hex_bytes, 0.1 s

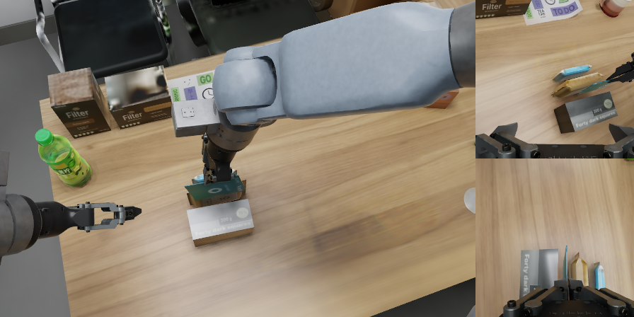R -58 722 297, -24 97 -6, -22 0 98, 3. L -202 652 217, 40 84 37, 92 -38 -13, 103. Camera 899, 0 90 43, 100 0 0

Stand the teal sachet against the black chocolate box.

7F67FC80E800800800FFF7FC7FB800800800800009
